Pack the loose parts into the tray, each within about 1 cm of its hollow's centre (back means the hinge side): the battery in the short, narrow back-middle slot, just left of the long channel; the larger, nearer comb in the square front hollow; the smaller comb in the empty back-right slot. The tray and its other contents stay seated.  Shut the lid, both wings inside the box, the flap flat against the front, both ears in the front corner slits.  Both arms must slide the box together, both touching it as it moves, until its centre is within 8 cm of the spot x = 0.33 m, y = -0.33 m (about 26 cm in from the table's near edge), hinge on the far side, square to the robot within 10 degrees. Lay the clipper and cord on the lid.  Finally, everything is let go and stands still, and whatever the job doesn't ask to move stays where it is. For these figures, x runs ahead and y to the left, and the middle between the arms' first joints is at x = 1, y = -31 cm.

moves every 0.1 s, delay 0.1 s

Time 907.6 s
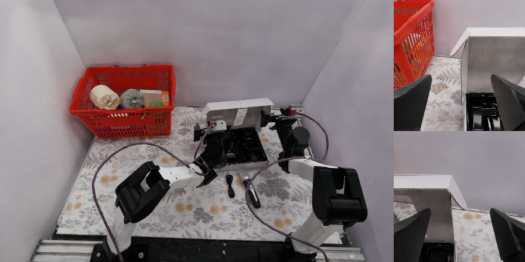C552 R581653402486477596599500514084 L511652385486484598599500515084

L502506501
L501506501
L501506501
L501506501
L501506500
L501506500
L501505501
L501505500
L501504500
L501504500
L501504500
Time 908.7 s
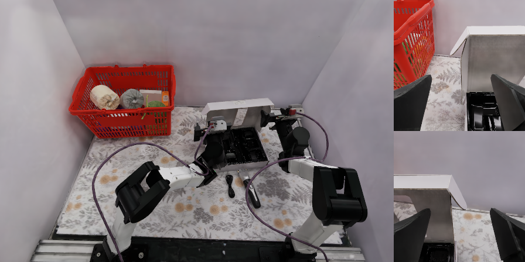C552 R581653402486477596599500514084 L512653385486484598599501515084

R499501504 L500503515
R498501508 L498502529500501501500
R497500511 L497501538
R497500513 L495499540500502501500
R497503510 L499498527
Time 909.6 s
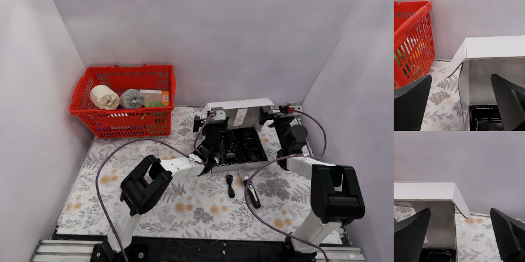C552 R579651404486475596599500514084 L511654397486485598599505515084

R494506503 L511498503501502497500
R497506503498501500460 L508497502501502497460
R499506503498501500460 L506497501501502497460
R500506503498501499460 L505497501501502497460
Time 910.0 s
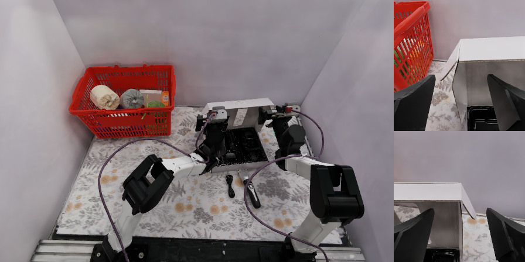C552 R578651404486475596599501514047 L512654398486486598599506515046

R501506503498500499460 L505497501502502497460
R501506503498500499460 L505496500502502497460
R500506503498500499475 L505496500502502496475
R502506503 L501496500502500497500
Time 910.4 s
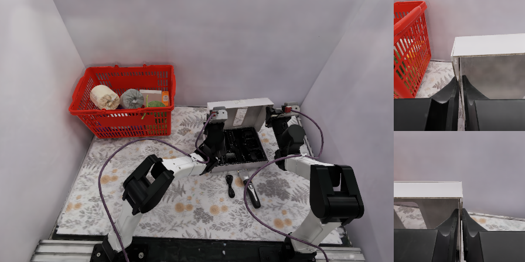C552 R577651404486475596599501514004 L513654398487486598599504513004

R502505503 L500496501
R502505503 L500495500
R502505502 L500496500
R502505501 L500496500
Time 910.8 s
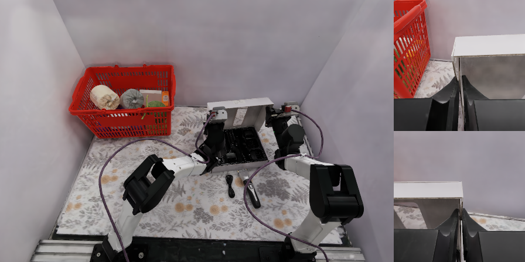C552 R577651405486475596599501514004 L513654398487486598599503514004

R501505501 L500496500
R500505501499500499527 L500496500501500499527
R500505501499500499527 L500496500501500499527
R500504500499500500523 L500496500501500500522
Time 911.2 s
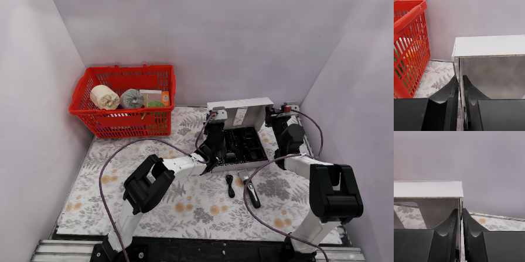C552 R578654406486478597599499514028 L513653398487485598599502514028

R500496498
R499490497503499502500 L499503499
R499490497503499502500 L500504499
R499490497503499502500 L500504499
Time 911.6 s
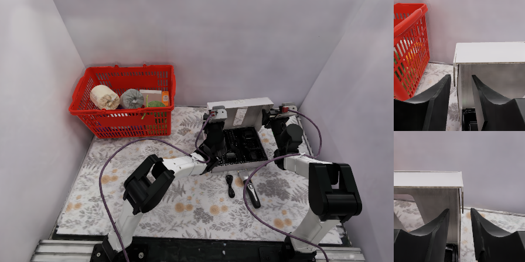C552 R578655406486480597599499514030 L513652398486484598599501514029

R500491492503499502506 L501504495498500501506
R501491488503499502506 L501505490498500501506
R502493477503499502505 L503505479498500501505
R503495467 L503507470
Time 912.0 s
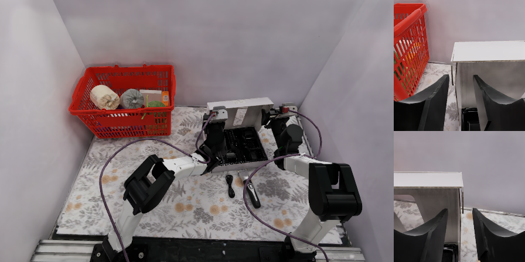C552 R578655404486479597599499514035 L515653397488484598599502513034

R505493462 L500505464
R506491462503499501500 L498495463
R504491474503499501500 L493487474502497497500
R501494484 L489484485502497496500
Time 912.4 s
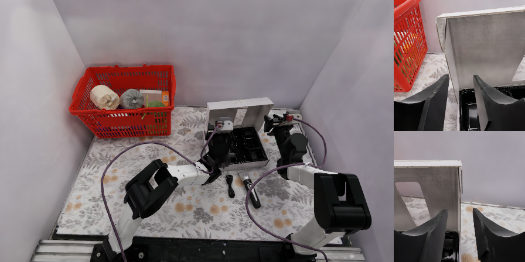C552 R580655394488478597599500512036 L519657387491486599599506510035

R498497493 L487488493502497497500
R498501494 L487492496501497498500
R498501494 L488494497500497499500
R498501494 L488494497500497499500
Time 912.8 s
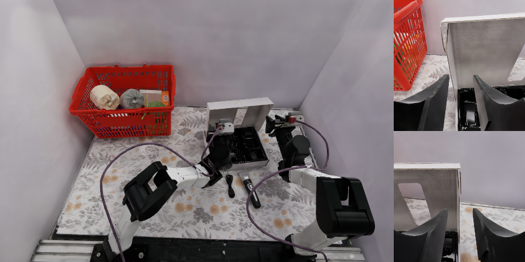C552 R580654394488477597599500512036 L518656385490485598599504511035

R498500495 L490495498
R499497497 L492495499
R500495498 L496498500
R501497499 L497501501
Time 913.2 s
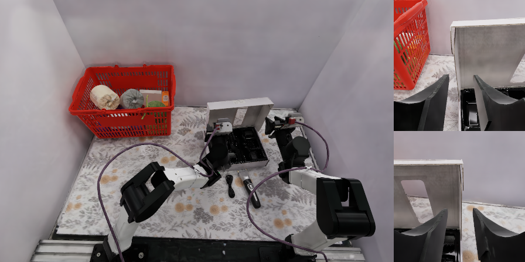C552 R579654393486477596599500514036 L516654384488485598599502513035

L498503502
L499502501
R500502500
hold
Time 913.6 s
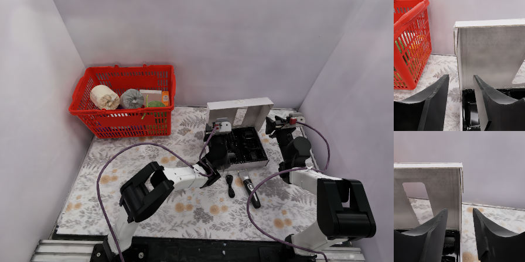C552 R579653392486477596599500514036 L515654385487485598599502513035

L502501500
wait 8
R496500495496499507500 L497504493499508505500
R493498490493498514500 L493508486498516511500
R485494487487496527500 L489516478495529518486
R480491488483495536500 L489515475494538521486
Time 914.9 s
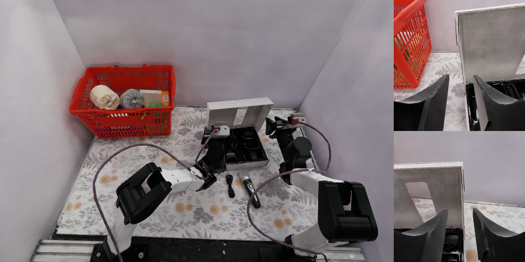C552 R578651390487478597598510516036 L513659381499488599599513503032

R471493491477495545500 L492519475489547521477
R466494496473496551500 L498528474484552522487
R465491501470498556507 L504541471476554520482
R466489502469501559507 L507552467469555518491
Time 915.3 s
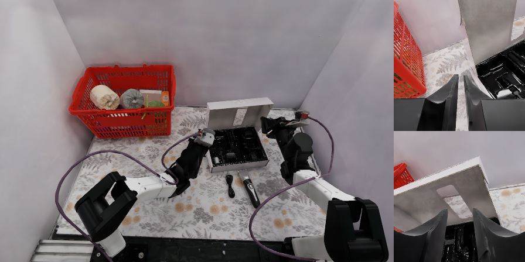C552 R568646387486491599583553517038 L505661376538501592588529463003

R467491502468504559509 L508562463464552513500
R467493502468506557500 L506568460461549509500
R468493504470508552500 L508562462463541503500
R470492505472509548500 L510548466468535498500
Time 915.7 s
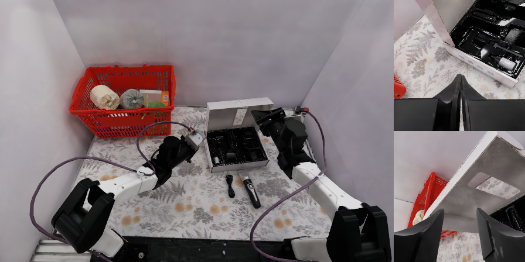C552 R557641387486511598543590497046 L503678370569534564562518423000

R476496508476510540500 L513528476478524496500
R480503512478509532500 L512514484487516497500
R488511512483508521500 L510503490494510497500
R495513511488506512500 L509497497498506498500
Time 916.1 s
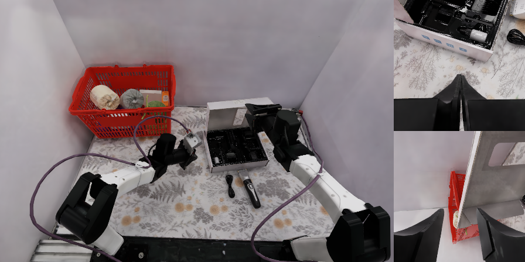C552 R550637388485523596509597479046 L504686363579542544548502412000

R499510508493505505500 L507496501499504498500
R500505507497503502500 L505496502499503498500
R499503508498503500500 L504498502
R499502508 L502501501
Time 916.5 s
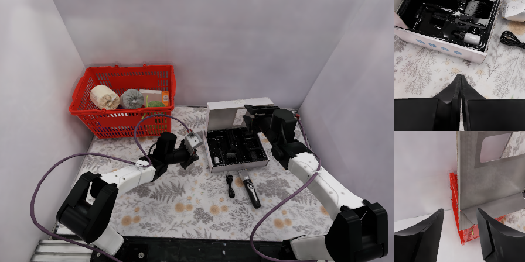C552 R550640388486527595504596474046 L506685363582541541545501411000

R498501507 L500502501
R498501504
L499499502
hold
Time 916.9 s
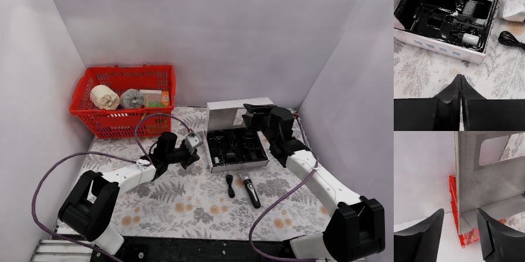C552 R550640390488528595504596472046 L506685363582541540544500410000

hold
hold
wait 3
R497503512
R494506525
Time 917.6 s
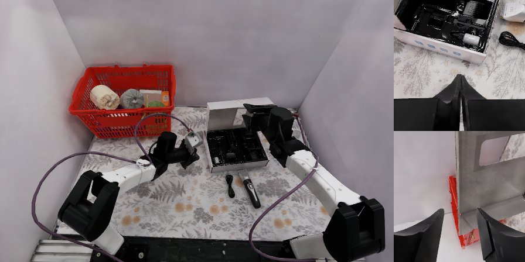C552 R550640390488528595504596472046 L506685363582541540544500410000

R493509535
R493510537
R496503526503500501493
R499494517505499502493
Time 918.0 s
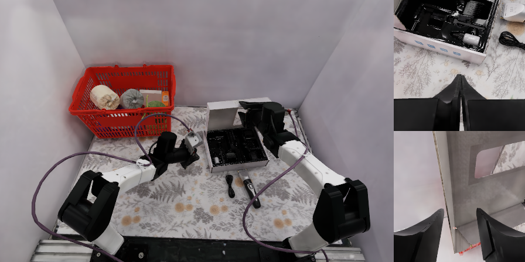C552 R547647401489532594505595468045 L506685363582541540544500410000

R501488508505499502486
R501486505505499502490
R499488503505499502493
R500492502504499501500
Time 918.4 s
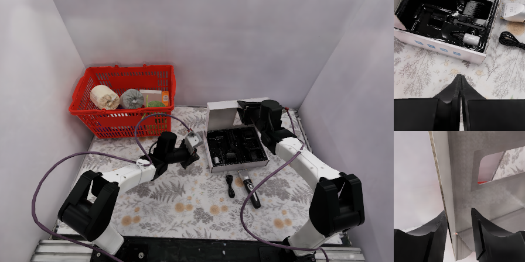C552 R547645402489530595504595470031 L506685363582541540544500410000

R500494501503499501500
R501495501
R500496501502499501470
R500497500502499501470
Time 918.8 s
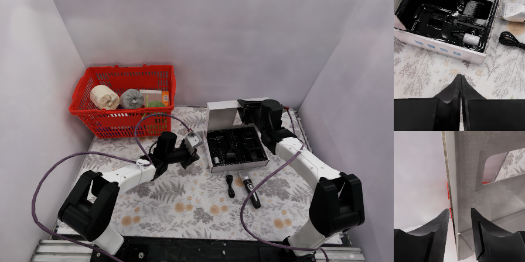C552 R547644403488528595504596472019 L506685363582541540544500410000

R500499500501499500482
R501505499
R502503499
R501503499
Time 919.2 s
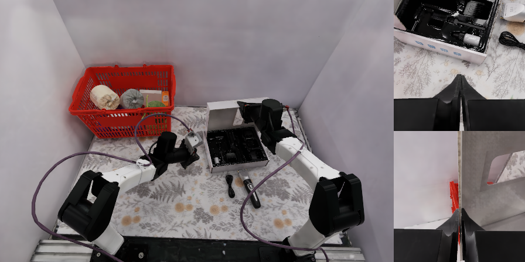C552 R547643403488526596504597474002 L506685363582541540544500410000

R503504487497500500499
R505504475495500500499
R508509458492500499499
R510513445489500498499
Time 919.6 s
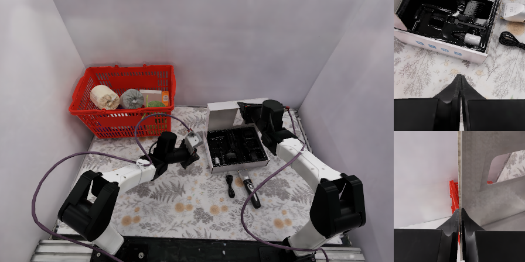C552 R547643400487527595504596473002 L506685363582541540544500410000

R511518441487501498499
R510523441487501498499
R510528444487501498499
R508533446487501498499
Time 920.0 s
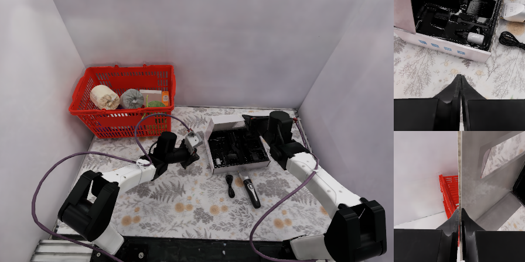C552 R551648383488537592506593464002 L506685363582541540544500410000

R507538449487501498499
R506542452487502498499
R505547456486502498499
R505551459486502498499
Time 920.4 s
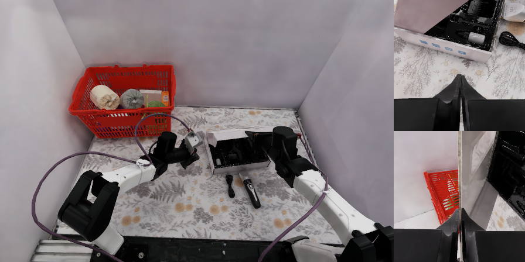C552 R553657370488545588507589455002 L506685363582541540544500410000

R504556463487501498499
R504562465488501498499
R503564470491501499499
R502561476495501500499
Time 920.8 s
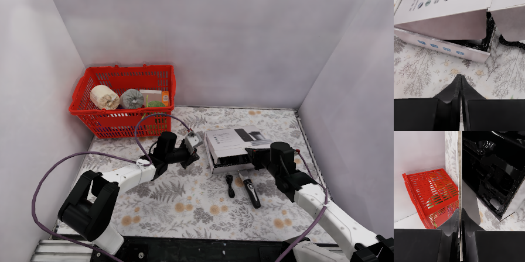C552 R555674360489556582509583445002 L506685363582541540544500410000

R501549485 L513500506
R499540492502502501499 L527500513501501500500
R498529498503502501499 L543500526502501499500
R499529498 L554499534503500498500
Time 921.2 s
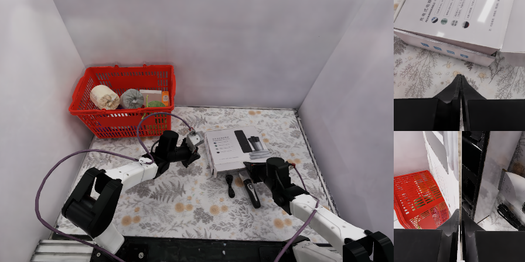C552 R555687356489555583509584446002 L511687368581542541545500411000

R500523496 L549506532503499498500
R501519494497502499499 L539513529503497498500
R501517493496502499499 L522515516502497499500
R502516492495502499499 L513512508501498499500
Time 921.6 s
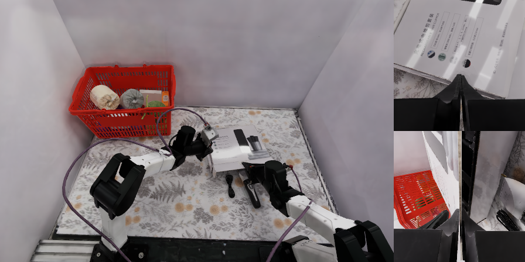C552 R555689357489552585508585448002 L523690377582539542545502411000

R501515492495501499499 L506512500499499501500
R501515492495501499499 L505515497497500502500
R501514492495501499499 L504519495496500502500
R501514493495501499499 L503523494496501503500
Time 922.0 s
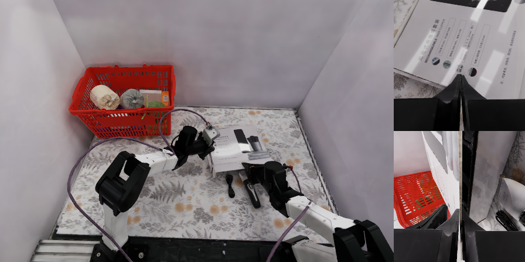C552 R554690357489552585507585449002 L524691379581538544547503412000

R502513494495501499499 L502523493496501503500
R502512494495500499499 L502522492495501503500
R502510494495500498499 L501521491495501504500
R502510495496500498499 L500521490494501504500
